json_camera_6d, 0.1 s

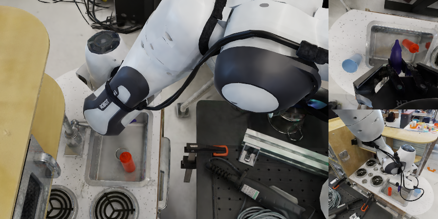R -133 30 1083, -1 49 87, 11 86 -49, 27. Camera 1059, 0 -49 -87
{"arm": {"position": [-0.133, 0.030, 1.083], "rotation": [0.993, -0.094, 0.065, 0.114, 0.864, -0.490], "gripper": 0.027}}

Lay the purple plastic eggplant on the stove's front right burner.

{"arm": {"position": [-0.123, 0.095, 1.033], "rotation": [0.991, 0.113, -0.065, -0.130, 0.865, -0.485], "gripper": 0.000}}
